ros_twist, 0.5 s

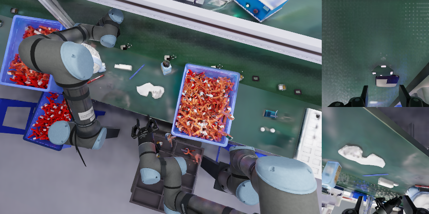R 186 109 169, 72 39 -57, -59 79 -20, 60. L 641 612 35, -7 69 -72, -100 -10 0, 47. Camera 149 1 1008, 15 4 -99, 29 -96 0

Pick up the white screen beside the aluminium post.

right_twist: {linear: {x: 0.000, y: 0.000, z: 0.001}, angular: {x: 0.00, y: 0.00, z: 0.00}}
right_gripper: {position: 0.060}
left_twist: {linear: {x: -0.004, y: -0.001, z: -0.010}, angular: {x: 0.00, y: 0.00, z: 0.00}}
left_gripper: {position: 0.048}
